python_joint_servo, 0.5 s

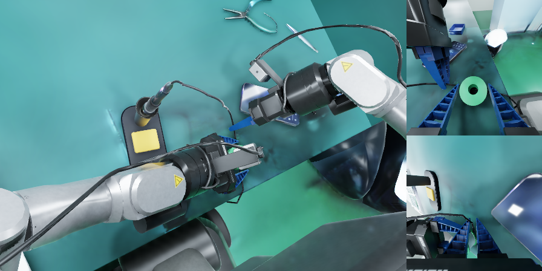R joints 0 -56 14 -99 94 -67 95, 238 -235 18, 1 57 -82, 0 -82 -57, 14. L joints -60 18 -102 -86 -53 2 -12, 173 -208 22, -9 -86 -50, -99 11 0, 66. Camera 208 110 726, 6 -35 -94, -41 -86 29
right.servo_j([0.001, -0.981, 0.249, -1.729, 1.643, -1.175, 1.655])
right.gripper.move(0.014)
left.servo_j([-1.044, 0.320, -1.778, -1.502, -0.930, 0.040, -0.218])
left.gripper.move(0.066)

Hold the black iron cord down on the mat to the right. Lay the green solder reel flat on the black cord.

right.servo_j([0.033, -1.049, 0.185, -1.772, 1.576, -1.214, 1.652])
right.gripper.move(0.016)
left.servo_j([-1.181, 0.387, -1.860, -1.662, -0.849, 0.143, -0.252])
left.gripper.move(0.067)
